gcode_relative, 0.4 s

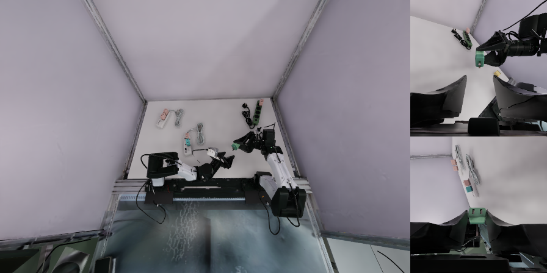R 219 -185 161, 56 65 -51, -28 -43 -86, 41. L 149 -116 160, 78 -62 5, -56 -67 49, 61. Camera -190 -9 958, 50 3 -86, 0 -100 -4

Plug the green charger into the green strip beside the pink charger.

T1 G91 G1 X-0.4 Y0.9 Z-0.5 A0.1 B-0.3 C0.3 S27.5
T2 G91 G1 X6.7 Y-6.1 Z1.6 A0.1 B-0.1 C-0.6 S62.3
